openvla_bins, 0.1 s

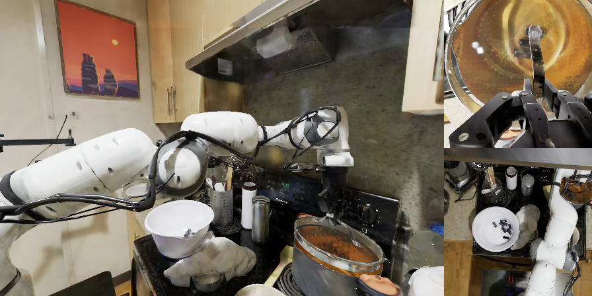R 344 220 543, -2 100 -3, 92 3 40, 13. Camera 502, -1 -99 -13

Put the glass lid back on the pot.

128 132 129 128 128 128 0
